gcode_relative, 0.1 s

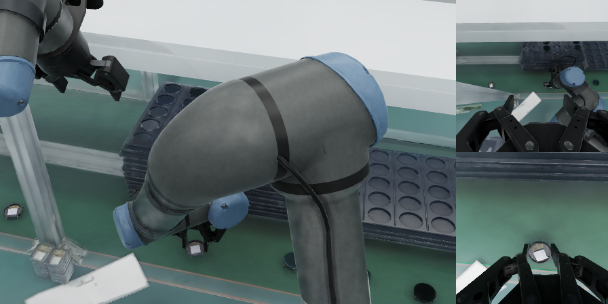R 457 13 29, 4 4 -100, 8 -100 -3, 42. L 372 142 471, 46 -1 -89, 0 -100 1, 88. Camera -288 -245 1000, 72 18 -67, 24 -97 0

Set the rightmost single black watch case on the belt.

T1 G91 G1 X0.6 Y1.5 Z-0.4 A0.0 B0.0 C0.0 S32.1
